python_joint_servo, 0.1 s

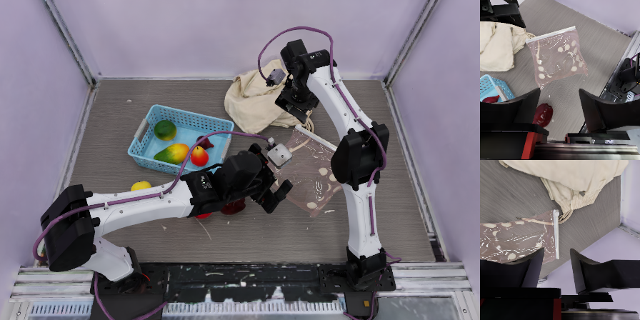R joints 19 129 132 -77 10 -35, 459 -199 165, 32 -7 -95, 75 -59 30, 59. L joints -64 84 59 -4 -8 -4, 208 -75 188, 50 -72 -49, -83 -56 -1, 89. Camera -181 16 943, 52 -1 -86, -1 -100 0
right.servo_j([0.334, 2.259, 2.310, -1.343, 0.180, -0.609])
right.gripper.move(0.059)
left.servo_j([-1.121, 1.467, 1.026, -0.077, -0.138, -0.062])
left.gripper.move(0.089)

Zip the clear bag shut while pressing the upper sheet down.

finish()
